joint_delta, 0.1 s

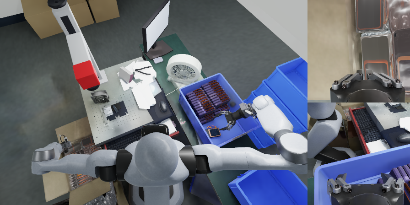R joints -51 -30 -12 96 62 34 -82, 245 -409 190, -6 66 -75, 100 9 0, 85. L joints 28 -11 70 -57 -21 -13 9, 263 728 -216, 30 12 -95, -89 -33 -32, 8. Camera -107 8 1214, 46 -2 -89, -6 -100 -1

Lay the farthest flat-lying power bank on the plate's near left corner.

R500500500500500500500501 L461498488504511508616542
